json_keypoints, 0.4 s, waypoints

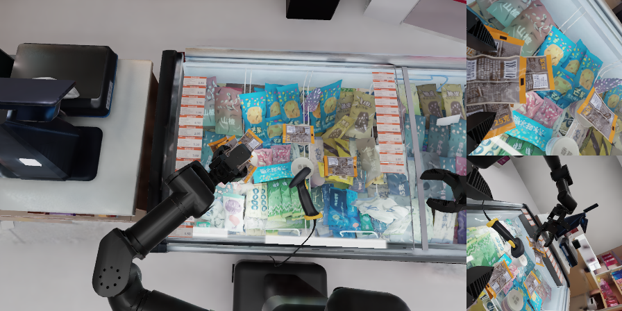R 386 -297 191, 8 98 -19, 88 -16 -45, 86. L 489 251 36, 49 -30 -81, -71 -68 -18, 81. Camera 237 247 1078, 24 1 -97, 4 -100 0
{"right": {"points": [377.2, -414.3, 214.1, 339.8, -288.6, 215.5, 432.9, -305.1, 167.2]}, "left": {"points": [429.7, 287.9, 133.4, 453.0, 217.0, 26.7, 524.9, 285.8, 44.6]}}

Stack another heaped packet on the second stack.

{"right": {"points": [377.2, -414.3, 214.0, 339.8, -288.5, 215.4, 432.7, -305.1, 167.1]}, "left": {"points": [430.3, 286.5, 144.6, 461.7, 224.0, 39.8, 516.6, 276.3, 53.3]}}
